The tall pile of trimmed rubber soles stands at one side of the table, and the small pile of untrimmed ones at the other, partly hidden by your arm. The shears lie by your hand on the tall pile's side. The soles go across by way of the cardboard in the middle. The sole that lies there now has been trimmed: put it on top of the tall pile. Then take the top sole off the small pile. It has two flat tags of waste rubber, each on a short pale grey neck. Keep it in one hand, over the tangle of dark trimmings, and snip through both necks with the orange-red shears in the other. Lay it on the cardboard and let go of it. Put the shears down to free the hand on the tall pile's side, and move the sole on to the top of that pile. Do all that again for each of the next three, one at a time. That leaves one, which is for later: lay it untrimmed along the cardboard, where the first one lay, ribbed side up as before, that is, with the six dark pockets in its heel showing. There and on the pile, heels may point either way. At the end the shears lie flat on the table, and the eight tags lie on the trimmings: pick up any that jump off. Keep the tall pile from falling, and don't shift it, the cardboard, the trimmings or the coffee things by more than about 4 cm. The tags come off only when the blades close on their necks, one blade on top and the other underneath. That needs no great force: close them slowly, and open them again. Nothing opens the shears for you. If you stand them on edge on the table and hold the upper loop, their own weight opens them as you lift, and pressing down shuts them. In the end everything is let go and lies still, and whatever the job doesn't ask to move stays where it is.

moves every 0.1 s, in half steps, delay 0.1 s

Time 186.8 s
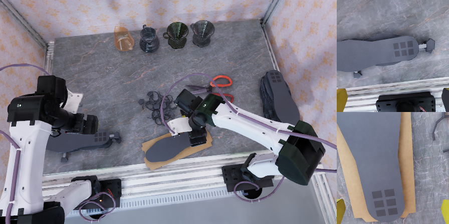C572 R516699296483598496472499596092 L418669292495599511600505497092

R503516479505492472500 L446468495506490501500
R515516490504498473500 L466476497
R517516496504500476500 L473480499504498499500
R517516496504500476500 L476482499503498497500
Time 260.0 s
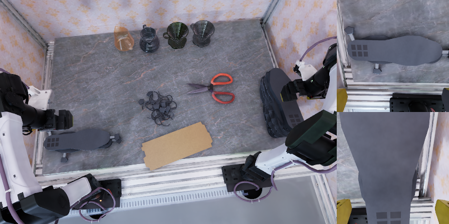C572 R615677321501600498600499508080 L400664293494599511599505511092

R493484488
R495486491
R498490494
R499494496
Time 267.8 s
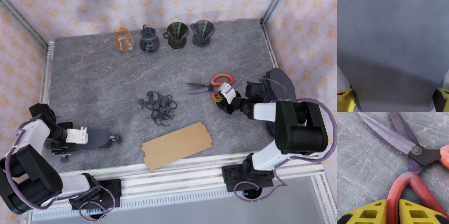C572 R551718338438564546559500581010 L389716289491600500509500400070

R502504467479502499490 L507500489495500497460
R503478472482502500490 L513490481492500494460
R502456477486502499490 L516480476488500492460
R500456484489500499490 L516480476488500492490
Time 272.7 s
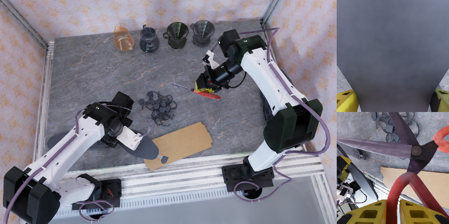C572 R523672326437575480577564498010 L449696293493600506450501413066

R483512452420522491490 L574516511500514500490
R487518456426518489490 L576520513500514500490
R488526458439508486490 L576520513502514499490
R489532459449502485490 L578522513503514497490
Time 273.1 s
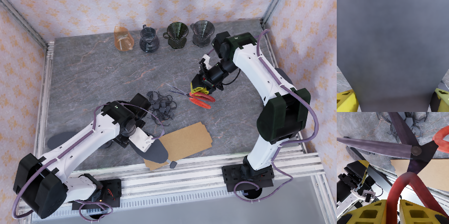C572 R519674325435569468575562480010 L460697293492600504441499419066

R489534459456496487490 L581522516503516497490
R491536461459494488490 L582522517505516496490
R492534462461492488490 L582522517503516497490
R495532463464492488490 L582522515503516497490
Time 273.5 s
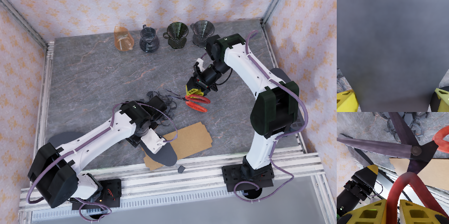C572 R515679325437567462577560478010 L471698293492600505433498426066

R499522464467494488490 L578522518502516499490
R505514465468496490490 L573524519502514499490
R509510467471500493490 L563522538500510500490
R512510467471500493490 L556518552500506500490
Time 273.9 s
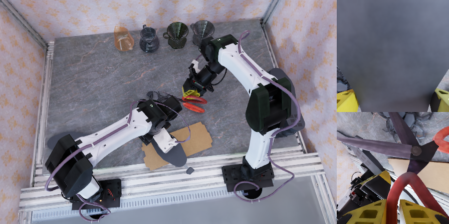C572 R512681325438567459578560481010 L483700296493600506427499431066

R513512466472500497490 L551516559
R513514466472502500490 L541516552497504503490
R513516466472502497490 L520518530495504504490
R516518463472502497490 L517520514494504505490
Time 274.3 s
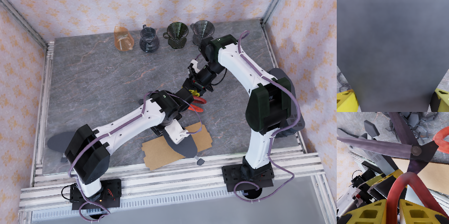C572 R512681325437566459576563483010 L493699305496600509426503433066

R520518462472502497490 L521520501495502507490
R520516462471502496490 L521520501494502505490
R522514461471504496490 L522522495495502504490
R525514461469504494490 L523522486494502505490
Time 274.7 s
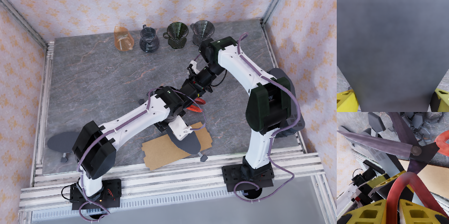C572 R511682325435563459574566485010 L496699307496600509426503433066

R525514461469504494490 L526522484495502504490
R526512460470504492490 L527522485
R525510461470504492490 L517522489495498504490
R526510460471504490490 L516522492495496504490
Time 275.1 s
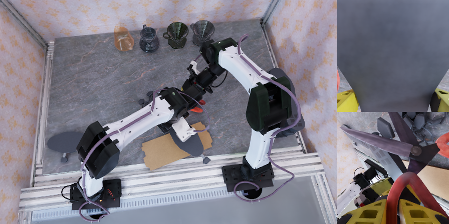C572 R511683325433561458571568485010 L499699306496600508424502435066

R526510460471504490490 L519522492495496504490
R526510460471504490490 L522522489
R523510462473502489490 L524520491
R522506466477500488490 L519516492
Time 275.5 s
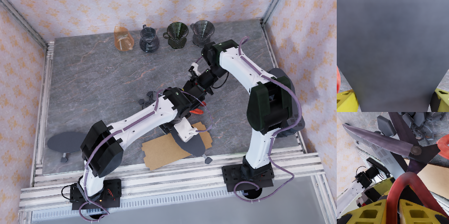C572 R512684324431559458570569482010 L501700306494600507425500433066

R520504468478500487490 L516514494
R518504469478500487490 L516514494
R518504469478500487490 L515514496
R518504469478500487490 L515514496
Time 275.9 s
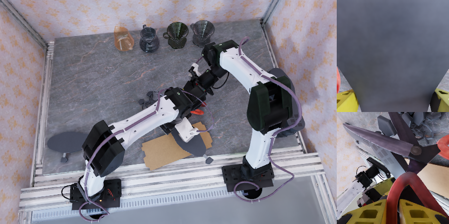C572 R512684323431558457570569482010 L501700305494600507426500433066

R517504470480500488490 L512514495
R513500478484500490490 L507512499
R507498486488500495490 L503510503
R503496495493502498490 L503508503
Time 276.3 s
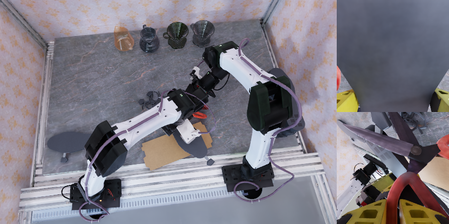C572 R514685320434559453573565478010 L503701304493600506425499434066

L503504503
L503502503
R497498503 L503502503
R497498503
